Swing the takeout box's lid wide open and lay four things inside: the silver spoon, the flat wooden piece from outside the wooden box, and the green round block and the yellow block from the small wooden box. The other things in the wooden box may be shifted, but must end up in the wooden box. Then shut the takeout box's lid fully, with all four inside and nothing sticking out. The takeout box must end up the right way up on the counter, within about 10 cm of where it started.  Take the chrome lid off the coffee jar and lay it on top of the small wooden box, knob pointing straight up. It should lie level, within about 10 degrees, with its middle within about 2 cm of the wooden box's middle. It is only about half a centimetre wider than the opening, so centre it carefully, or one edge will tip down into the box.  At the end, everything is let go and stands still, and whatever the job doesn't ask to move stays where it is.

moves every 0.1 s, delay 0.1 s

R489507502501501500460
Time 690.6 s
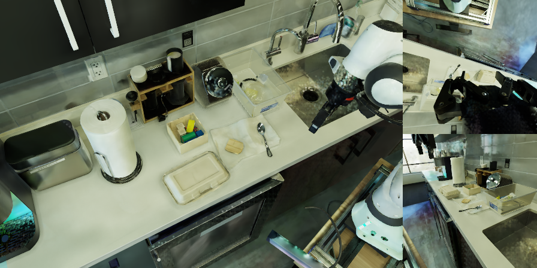C554 R589703401478597492436479426088e693638327

R477515503502503499460
R465522505503504499460
R458529504503505499466
R455532503503505499475
R467524501501504499486
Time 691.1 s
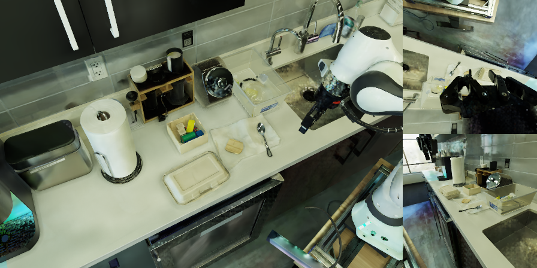C554 R581708403479598497434483427050e688634330

R467523500501504500500
R464522501501505501500
R457523502502506501500
R466518500501505500500
R464519501501505500500
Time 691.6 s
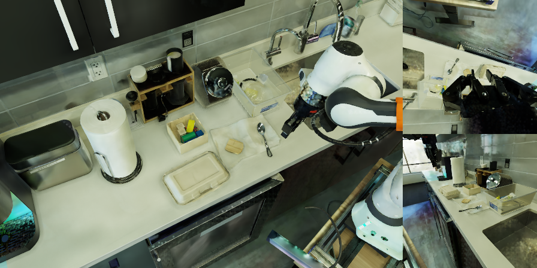C554 R569717405480598501430487429041e677628337

R461520503501505500500
R457523504502506500500
R466519503502504500500
R466521505502504499500
R465522509503505499500
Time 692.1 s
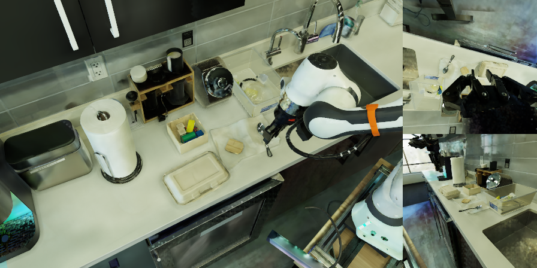C554 R556724405480598504427488432041e666623344

R461524511504506499500
R469519509503505499500
R467521509503505498500
R465522510504505499500
R459524511505505499500
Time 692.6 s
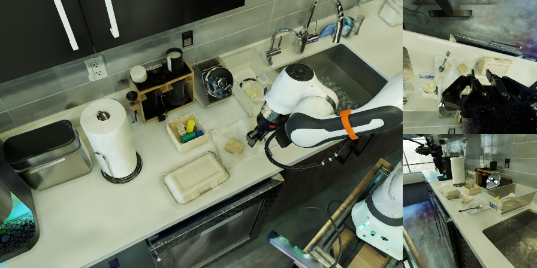C554 R545732407482598508424492436041e653621352

R468520508503504499500
R466521507502504499500
R464522509503505500500
R459524510504506500500
R467520507502505500500
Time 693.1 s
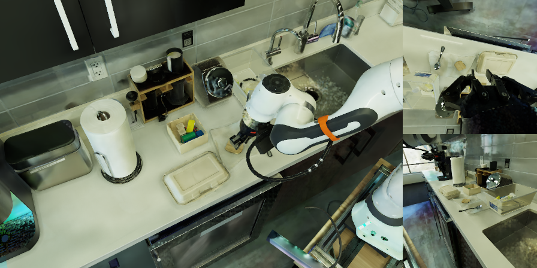C554 R533739409484598514421496439041e641622362

R466521506502504500500
R467519507502504500500
R468518507502504500500
R470517505502504500500
R476514504501503500500
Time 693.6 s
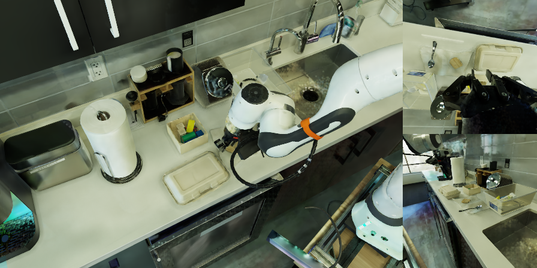C554 R522747411486597518418499443041e630625373

R480512502501503500500
R484509502501503500500
R487507502502503500500
R490506502502502499500
R491505503502502499500
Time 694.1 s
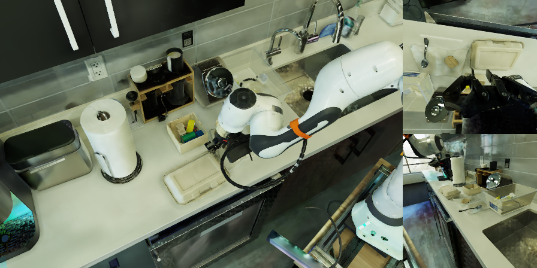C554 R515751412486597519417499445041e624629379

R492505503502502499500
R493505504502502499500
R496504503502502498500
R499502503502502498500
R501501503
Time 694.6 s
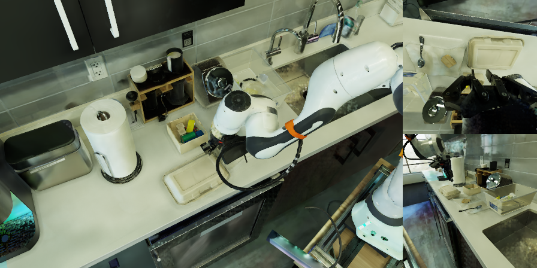C554 R512753412486597520416499445041e621630381

R502500503
R503499503
R503499503
R503499502
R502500501
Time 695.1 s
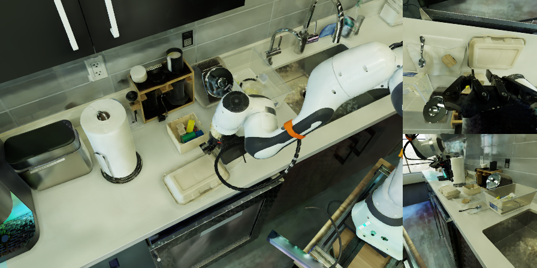C554 R512753413487597521416500446041e620631381

hold
hold
hold
hold
R501502499503500504500
R502505497506501507500
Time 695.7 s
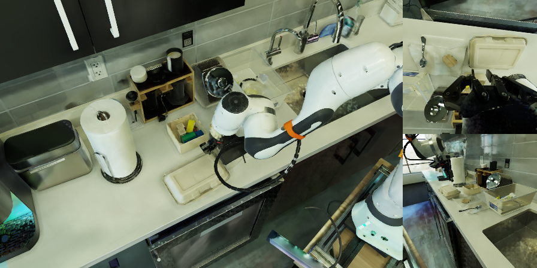C554 R512753413488597522415501447041e620631381

R503510494510501512500
R507515490513502515500
R510516487514502518500
R512516485514502519500
R512514484514502519500
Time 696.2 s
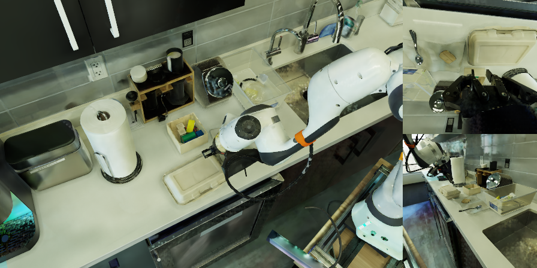C554 R512758414475588540414499449041e619631379

R511513484514502519500
R510513483514502520500
R510515485515503519500
R510518486514503518500
R509520486513503516500
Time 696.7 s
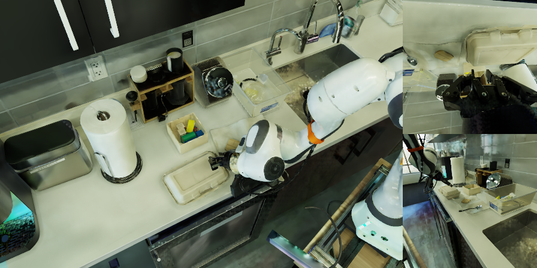C554 R514762411457568559414489450041e616632375

R509522487510502512500
R508523488507501508500
R508523490503501504500
R508521493
R507519494500500500500e492509515
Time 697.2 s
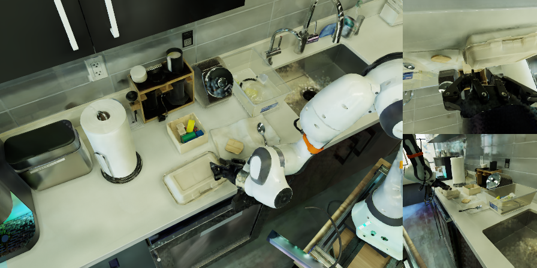C554 R514768408449553568415483450041e610635372

R507515495
R507516496
R508517497
R508517496
R507517495
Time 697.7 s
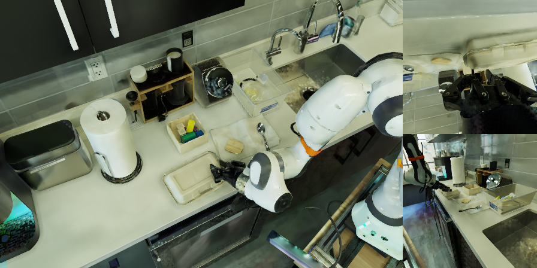C554 R514771408449551569415483449041e608637375

R507515495497500499500
R506512496497500499500
R506510496497500499500
R506509496497501499500
R506508495
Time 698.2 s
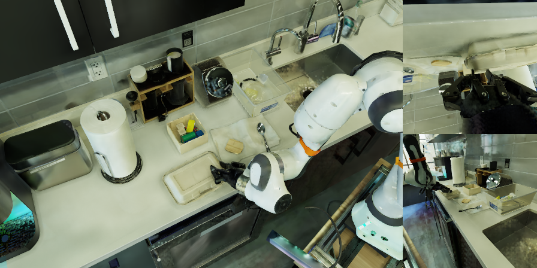C554 R515773408449551569415483449041e607638378

R506508495
R506508496
R506508496
R506507496
R506507496
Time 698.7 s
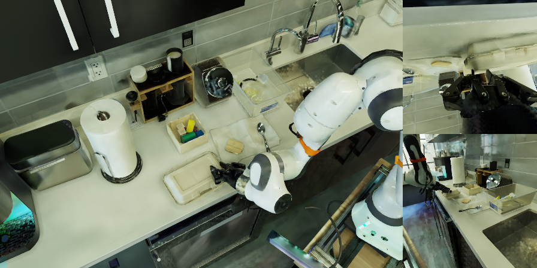C554 R515773408449552569415482450041e607638379

R506507497
R506507497
R506507497
R506507497
R505507497
R505507497
R505507497
R505507497
R505507497
R503504498499500498460
R500501500499500498460
R500502500499500498463
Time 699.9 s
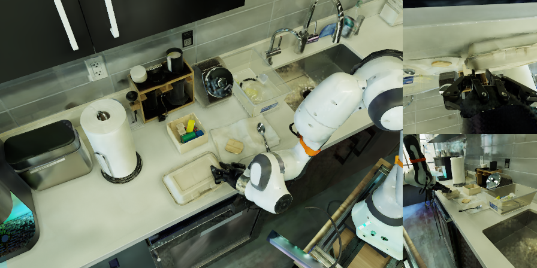C554 R515773408449551569415482450033e607638379

R501503499499500497473
R501504499499499497482
R501504499499499497482
R501504499499499497482
R501504499499499497490
R501504499499499497490
R501504499499499497490
R501504499499499497490
R501504499499499497490
R501504499499500497490
R501504499499500497490
R501504499499500497490
R501504499499500497490
R501504499499500497490
R500499500498500498490
R499493501497500498490
R498487502495500497490
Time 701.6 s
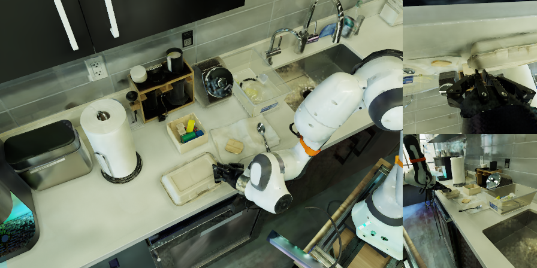C554 R515773408449551569415482450018e608638379

R497481503493500495490
R496477505491500494490
R494473507490499493490e525485504
R493469509489500492490e526485504
R493468510488501492490
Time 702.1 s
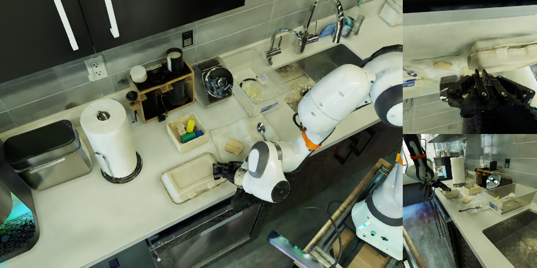C554 R515771408453563562413481454017e612636381

R493468509487502491490
R493468508487502492490
R493469507487502492490
R493470508487501492490
R493471509487501492490
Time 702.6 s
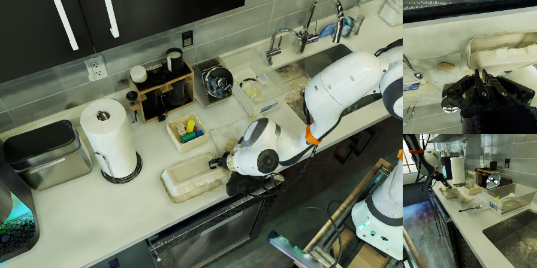C554 R514766409465581548409484462017e617633383

R494472509487501493490
R494473510487501493490
R495474510487501493490
R495475511487501493490
R497477513487502492490
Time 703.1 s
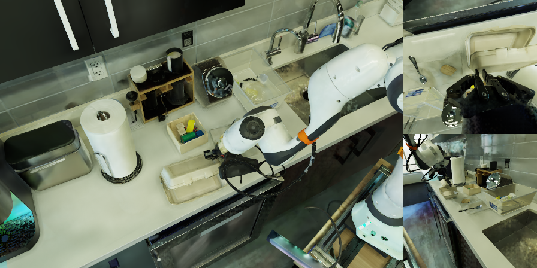C554 R513761410476593530406485470017e620632385

R497479514486502492490
R496482513486502492490
R494485514485501492490
R493487514484501492490
R492489515483501492490
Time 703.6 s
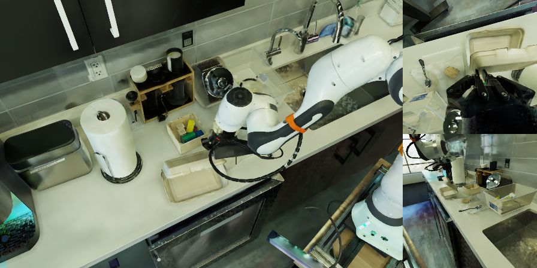C554 R513756414486598511403489478017e622633390

R491490516482502492490
R490490516481502493490
R490491515481502493490
R490491515481501494490e487524527
R490492515481501494490e486526526
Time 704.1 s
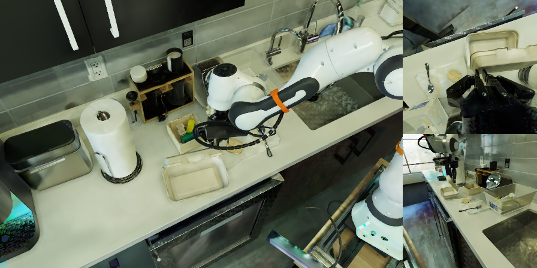C554 R513756419496599489401494485017e621640400

R491493515481502494490
R492494517481502494490
R493495518481502495490
R494496518480502495490
R495498518480502495490
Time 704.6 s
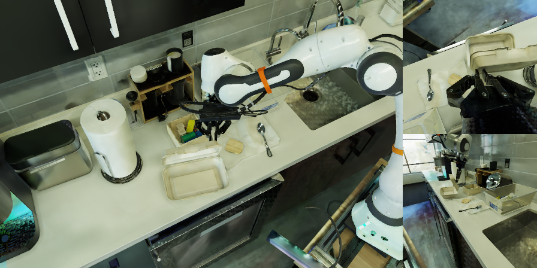C554 R512755424502594466400499491017e617650410

R495498518480502495490
R495497514486501497490
R494497512487499497490
R495496510487498496490
R495494508489498497490
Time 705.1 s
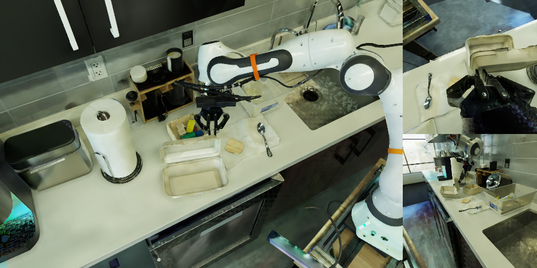C554 R512757428505584446400502494017e613663418

R493496509488498497490
R493497509488498497490
R494497508490498497490
R494498508491498497490
R495498507492498497490
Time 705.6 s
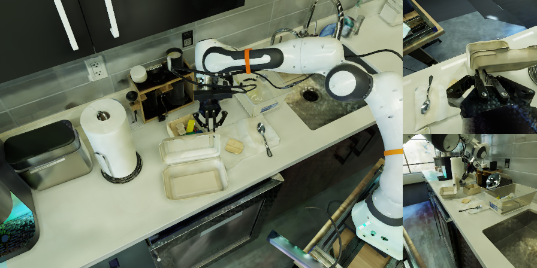C554 R511757430508575434400505494017e608676422

R495496506495498498490
R496496504498498499490
R497495503
R499493502
R501492502
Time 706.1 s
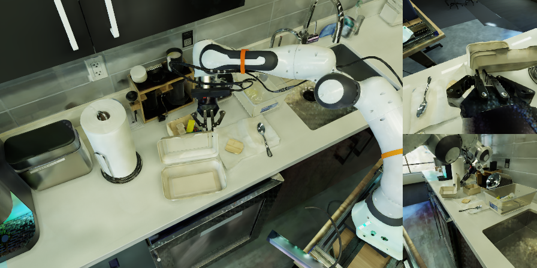C554 R509758432509570429400506494017e604685422

R501493502
R502496502
R502498501
R503499501
R503499500
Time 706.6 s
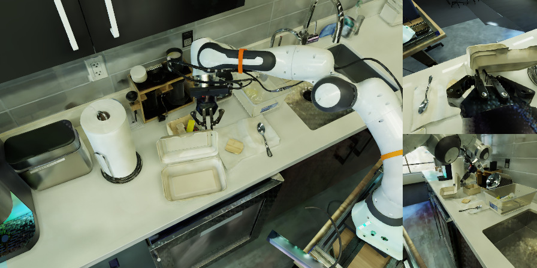C554 R509757432510571430401506492017e602685420

R503499500
R502499499
R502499499
R502499499
R502500499
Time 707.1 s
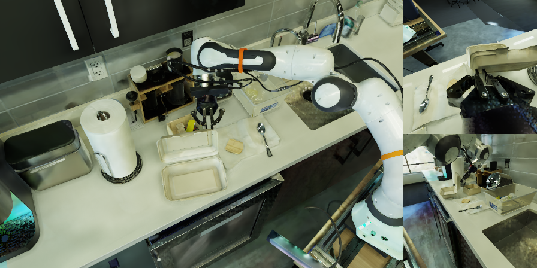C554 R509757432510571430401506492017e602685420

R502500499
R502501499
hold
hold
hold
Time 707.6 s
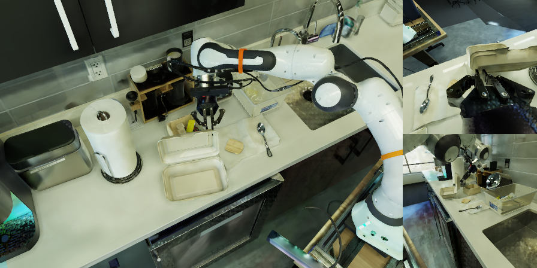C554 R510757432511571430401507491017e602684420

hold
hold
R498500500
R497500500
R497500500
R497500500500500501523
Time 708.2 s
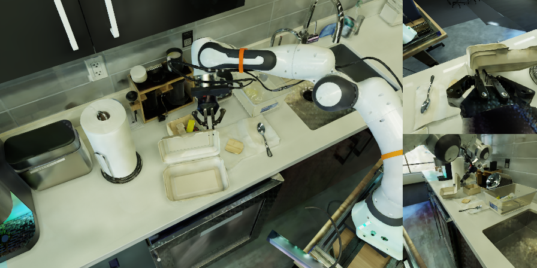C554 R510757432511571430401507491017e602684420

R497500500500500501523
R498500500500500501523
R498500500500501500514
R498500500500501500505
R499499499
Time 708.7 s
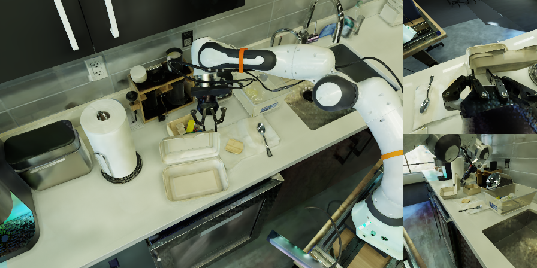C554 R510757432510571430401506492041e602684420

R501502507
R504505514
R518504518
R533504519
R540503516
R547503514503494501540
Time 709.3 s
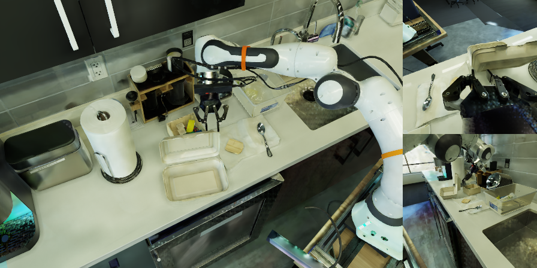C554 R513757436509570430400506493041e605683422

R550502511506490504540
R544501507507488504540
R539504505511484505531
R533507505513481507521
R527510505515478508512
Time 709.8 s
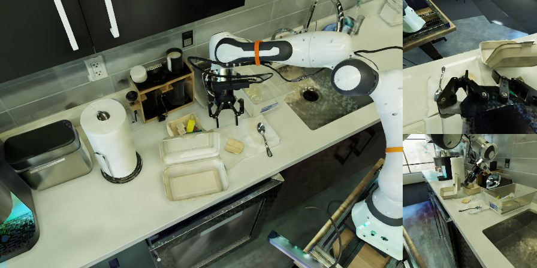C554 R528758441511574434401500483077e615672425

R523511505516476509500e513462485
R521511506517476510500e512462484
R520510508517476510500
R521510509517476510500
R521510510517477510500
